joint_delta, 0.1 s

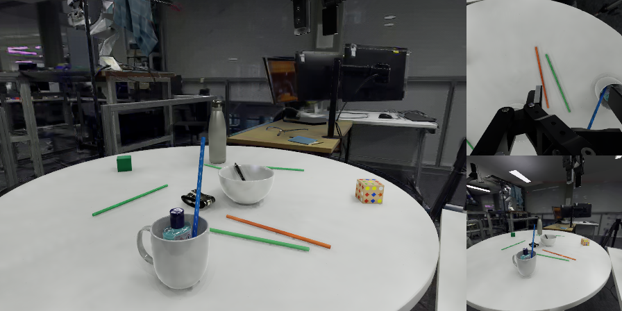R joints 3 -27 21 -130 7 100 28, 356 177 390, -6 -9 -99, 13 99 -10, 73. Camera 192 595 319, 58 -78 -25, -80 -60 1

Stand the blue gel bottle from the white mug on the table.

R484572533540506536588501
